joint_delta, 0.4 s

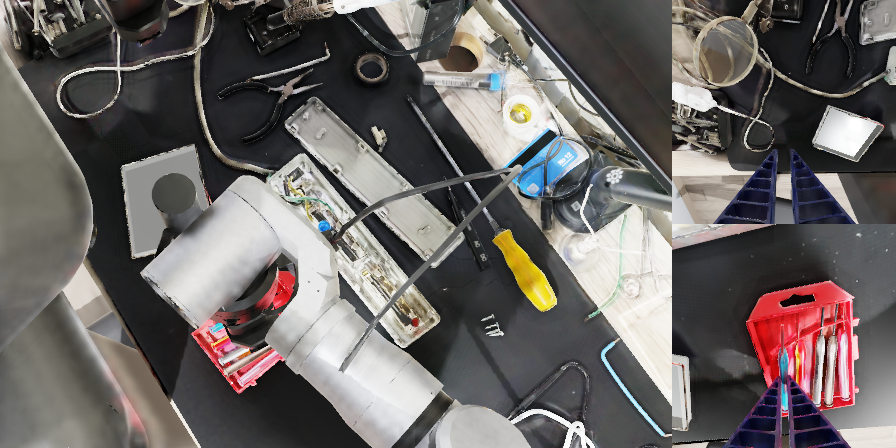R joints -61 -29 82 -118 -54 87 19, 161 -28 29, -1 1 -100, -10 -100 -1, 8. L joints -61 91 -66 -135 83 73 27, 237 270 154, 0 0 -100, 1 -100 0, 15. Camera 176 -200 951, 14 21 -97, 82 -57 0

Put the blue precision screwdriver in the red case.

R509495513508512489492515 L500500500500500500500499
